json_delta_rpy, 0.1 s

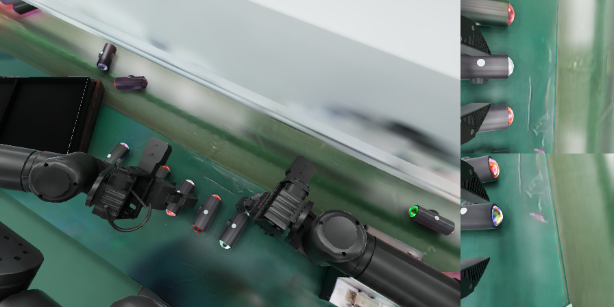R 320 5 68, -1 20 -98, -12 -97 -20, 75. L 286 209 74, 33 -13 -93, -3 -99 13, 65. Camera 178 -1 780, 36 20 -91, 49 -87 0

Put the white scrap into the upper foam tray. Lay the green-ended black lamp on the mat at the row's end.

{"right": {"position": {"x": 11.2, "y": -8.1, "z": 1.3}, "rotation": {"roll": -0.3, "pitch": -0.8, "yaw": -2.0}, "grip": 0.71}, "left": {"position": {"x": 5.9, "y": -8.2, "z": 2.6}, "rotation": {"roll": -0.5, "pitch": 0.0, "yaw": -0.6}}}
